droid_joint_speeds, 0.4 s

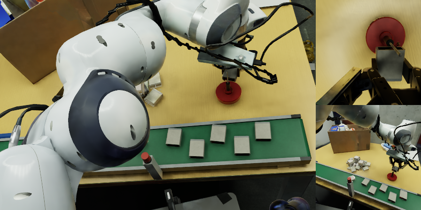R joints 1 68 -40 -68 44 120 -20, 682 -306 81, -1 2 -100, 40 92 1, 41. Camera 109 -225 871, 53 16 -84, -6 -97 -22

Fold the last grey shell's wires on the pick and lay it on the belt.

[0.00, 0.00, 0.00, 0.00, 0.00, 0.00, 0.00, 0.99]
